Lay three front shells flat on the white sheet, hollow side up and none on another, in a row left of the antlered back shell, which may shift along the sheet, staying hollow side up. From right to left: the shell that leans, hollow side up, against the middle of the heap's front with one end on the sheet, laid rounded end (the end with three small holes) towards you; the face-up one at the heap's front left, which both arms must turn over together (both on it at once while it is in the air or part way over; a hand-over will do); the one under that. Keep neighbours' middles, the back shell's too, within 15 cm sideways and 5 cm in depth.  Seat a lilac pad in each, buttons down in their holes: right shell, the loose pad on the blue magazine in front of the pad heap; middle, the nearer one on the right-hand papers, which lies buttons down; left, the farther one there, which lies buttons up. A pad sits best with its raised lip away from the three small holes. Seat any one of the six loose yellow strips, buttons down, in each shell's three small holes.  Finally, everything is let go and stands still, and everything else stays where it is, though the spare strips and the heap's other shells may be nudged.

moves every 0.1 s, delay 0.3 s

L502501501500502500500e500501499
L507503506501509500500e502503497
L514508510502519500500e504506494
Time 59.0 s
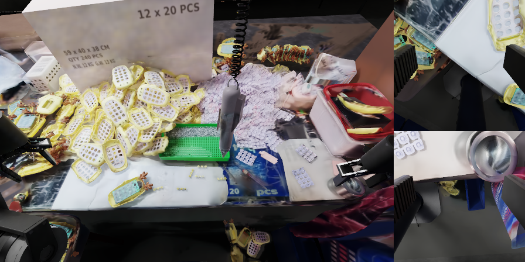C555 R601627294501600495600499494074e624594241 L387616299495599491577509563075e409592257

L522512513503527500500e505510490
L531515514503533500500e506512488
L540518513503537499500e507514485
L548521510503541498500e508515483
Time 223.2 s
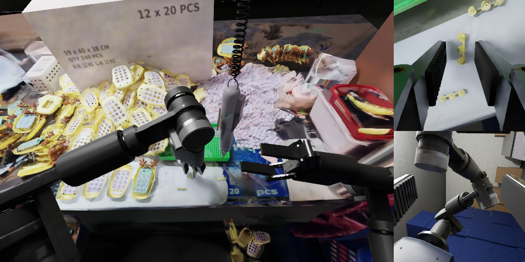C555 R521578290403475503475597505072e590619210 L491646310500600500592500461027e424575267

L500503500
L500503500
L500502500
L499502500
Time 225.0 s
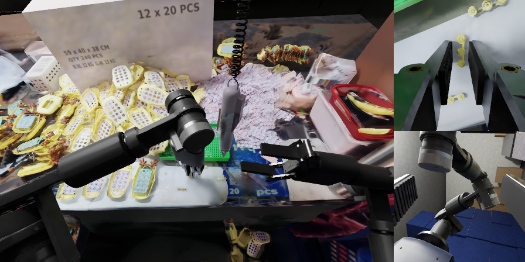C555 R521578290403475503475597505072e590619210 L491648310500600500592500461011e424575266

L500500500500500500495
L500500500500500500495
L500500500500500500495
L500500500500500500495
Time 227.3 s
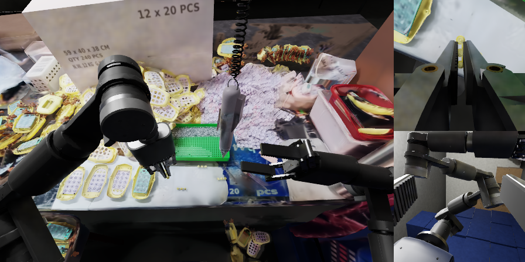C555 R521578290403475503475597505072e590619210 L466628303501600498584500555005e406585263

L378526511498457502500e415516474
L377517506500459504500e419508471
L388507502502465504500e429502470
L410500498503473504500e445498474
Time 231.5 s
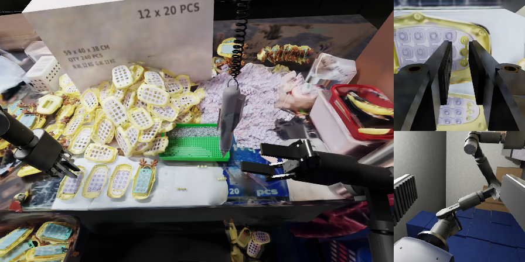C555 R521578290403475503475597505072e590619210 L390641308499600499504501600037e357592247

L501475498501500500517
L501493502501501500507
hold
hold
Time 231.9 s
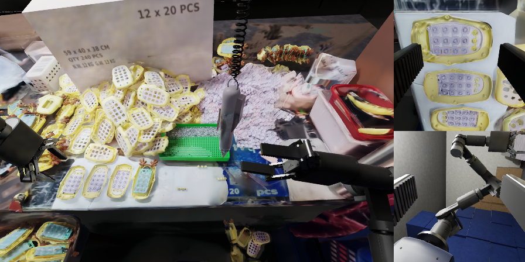C555 R521578290403475503475597505072e590619210 L390627307499600500504500600072e357589250

hold
hold
hold
hold
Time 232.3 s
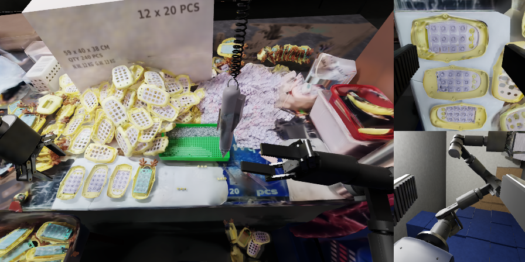C555 R521578290403475503475597505072e590619210 L390627307499600500504500600073e357589251

hold
hold
hold
hold
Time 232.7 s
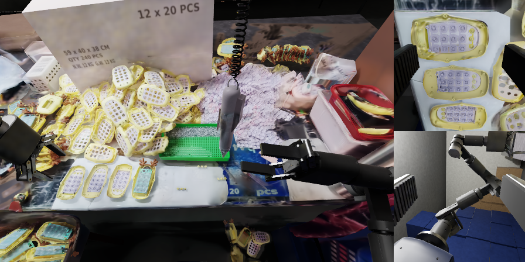C555 R521578290403475503475597505072e590619210 L390627307499600500504500600073e357589251

hold
hold
hold
hold
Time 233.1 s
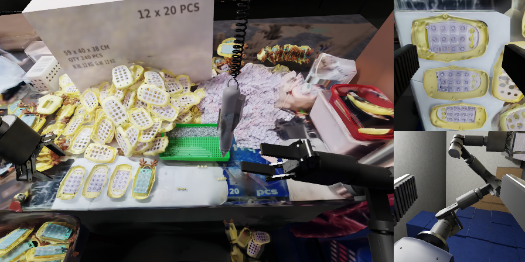C555 R521578290403475503475597505072e590619210 L390627307499600500504500600073e357589251

done
